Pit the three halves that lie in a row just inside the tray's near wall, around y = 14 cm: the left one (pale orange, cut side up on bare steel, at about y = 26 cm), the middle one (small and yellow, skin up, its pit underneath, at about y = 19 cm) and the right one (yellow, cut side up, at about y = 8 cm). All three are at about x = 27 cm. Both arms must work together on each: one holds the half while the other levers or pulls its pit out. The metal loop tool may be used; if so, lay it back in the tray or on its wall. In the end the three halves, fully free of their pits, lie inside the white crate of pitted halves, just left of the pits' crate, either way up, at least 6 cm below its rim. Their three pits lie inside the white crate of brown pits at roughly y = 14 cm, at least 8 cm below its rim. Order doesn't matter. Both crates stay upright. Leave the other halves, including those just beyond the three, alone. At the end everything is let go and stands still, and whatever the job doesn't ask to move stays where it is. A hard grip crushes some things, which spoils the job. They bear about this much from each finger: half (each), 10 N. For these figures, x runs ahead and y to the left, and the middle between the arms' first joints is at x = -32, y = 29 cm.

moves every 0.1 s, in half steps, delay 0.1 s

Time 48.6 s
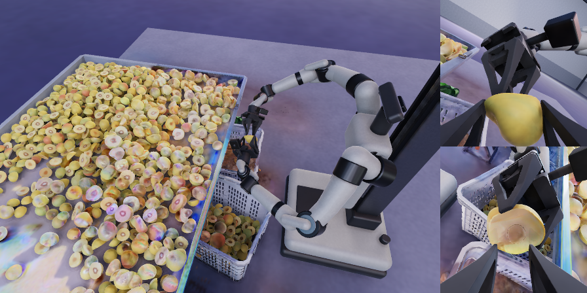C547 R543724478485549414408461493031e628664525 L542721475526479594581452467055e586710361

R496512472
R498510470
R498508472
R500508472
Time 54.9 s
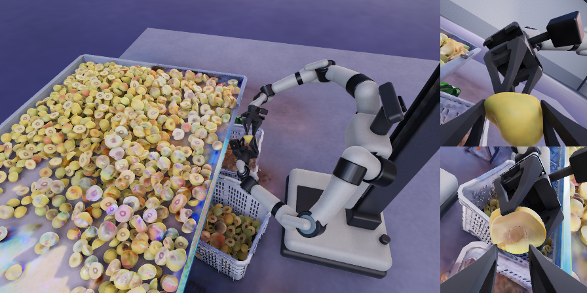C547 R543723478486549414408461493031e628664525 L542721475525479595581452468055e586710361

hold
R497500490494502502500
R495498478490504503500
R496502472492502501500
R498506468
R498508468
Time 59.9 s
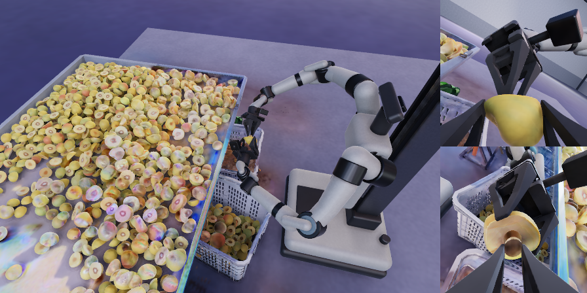C547 R543722477484544412409459496017e628665525 L542721474526480594581452467056e586709360

R504534528529516490500 L488514443473506518500
R503540520537518490500 L484510437466508524500
R497530518534516494500 L488508439468508524500
R497530522534516494500 L490514439466508524500
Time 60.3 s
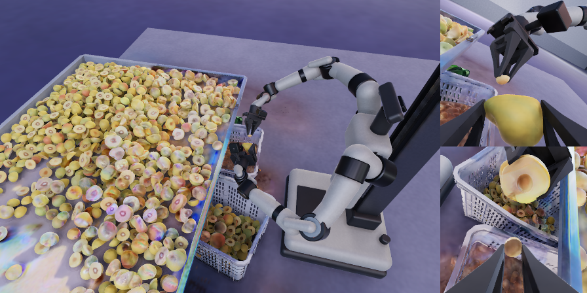C547 R543729484478561424406466499017e631659525 L540723464531499595586457472056e586701354

R498536524537518492500 L490516437467510522500
R501534520537518492500 L488514437467510522500
R499530520535516492500 L488512437466508524500
R497532520535516492500 L490512439466508524500
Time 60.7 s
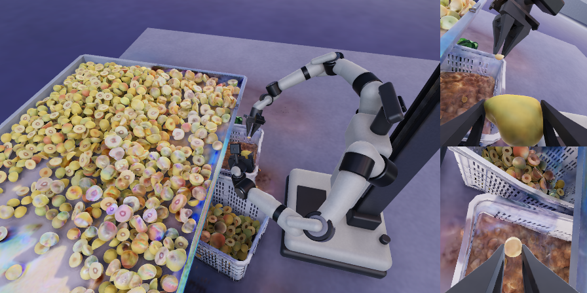C547 R544737490474580445404472505017e633654524 L538726452535526590591466474056e585689348

R497534516536516494500 L490512437467508522500
R499534508534514494500 L488512437467508522500
R497534512535514492500 L488512435467508522500
R495534518533514492500 L488512437467508522500
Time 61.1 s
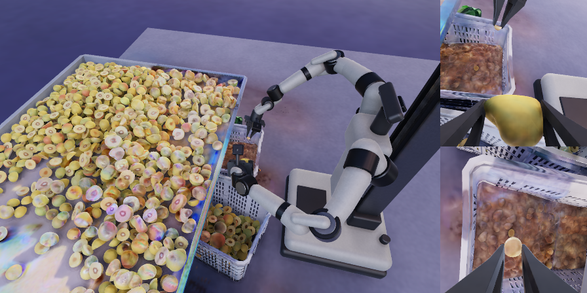C547 R544745496474592471404476512017e631651521 L536728441534551579594476475056e586680345

R495534516530512494500 L488514437467506522500
R495536518524508496500 L488518437468506522500
R495538522520506497500 L490524437467508522500
R492540530518508497500 L490530437467508522500
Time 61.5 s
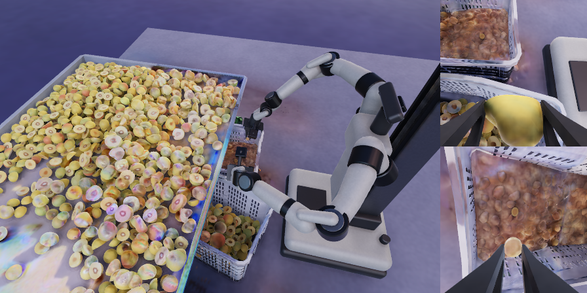C547 R543752501476597491404478516017e626652519 L534732430528572563595486474056e588672343

R498546534518508495500 L492532441468508522500
R498548530518506495500 L490538441468506524500
R494546526518506495500 L488542441466506524500
R495548522516506497500 L488546443466506524500
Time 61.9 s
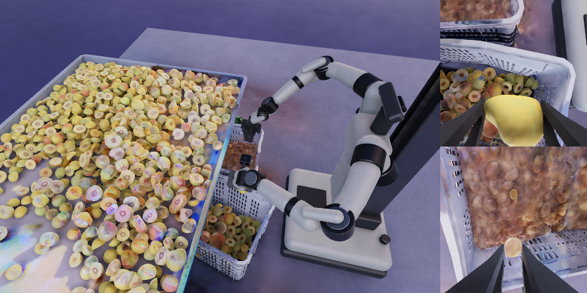C547 R542760509479598504404479520017e621656517 L534739419519588543595495468056e590668342

R493550518514504497500e474540494 L488548445468506524500
R493552514508502499500 L490552445468506524500
R493552510 L490556445468504524500
R496532504 L490532467483502515500
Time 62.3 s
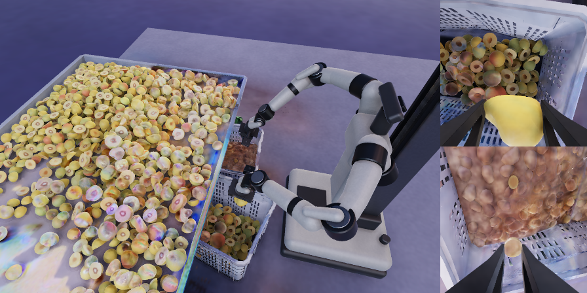C547 R541770514481597513405479522017e616663516 L532750409505598520593503463056e591667341

R490532497 L492532469483504515500
R484540497 L487544459474506522500
R488530497 L496538470481502513500
R496536494 L495542482485504509500
